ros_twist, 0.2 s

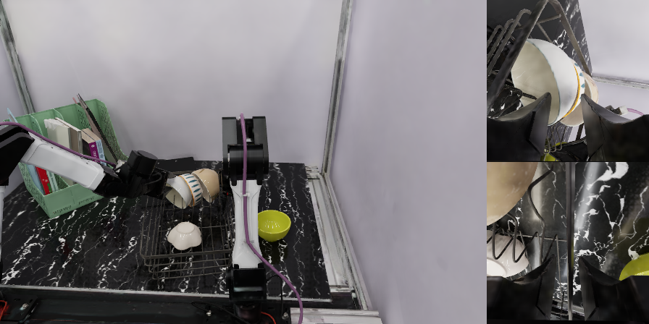R 338 -237 78, 15 23 -96, 17 -96 -21, 29. L 388 -46 140, 91 -11 -40, 36 -29 89, 39. Camera -547 -319 732, 87 4 -48, 4 -100 0

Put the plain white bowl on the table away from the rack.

right_twist: {linear: {x: 0.001, y: 0.004, z: 0.001}, angular: {x: 0.01, y: 0.00, z: -0.01}}
right_gripper: {position: 0.026}
left_twist: {linear: {x: 0.010, y: -0.011, z: -0.012}, angular: {x: 0.00, y: 0.02, z: 0.01}}
left_gripper: {position: 0.039}
